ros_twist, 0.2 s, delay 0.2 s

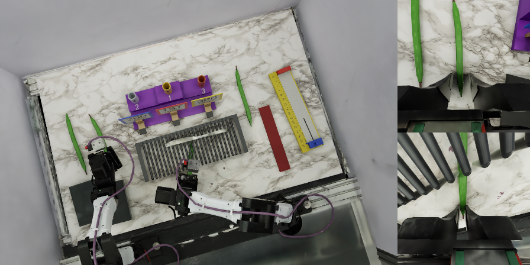R 177 43 16, 30 -12 -95, -37 -93 0, 15. L 384 309 19, 71 8 -70, 12 -99 1, 41. Camera 236 -21 1342, 11 -3 -99, -27 -96 0

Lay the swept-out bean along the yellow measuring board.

right_twist: {linear: {x: -0.028, y: -0.059, z: 0.001}, angular: {x: 0.02, y: -0.02, z: 0.69}}
right_gripper: {position: 0.000}
left_twist: {linear: {x: 0.000, y: 0.000, z: 0.000}, angular: {x: 0.00, y: 0.00, z: 0.00}}
left_gripper: {position: 0.042}
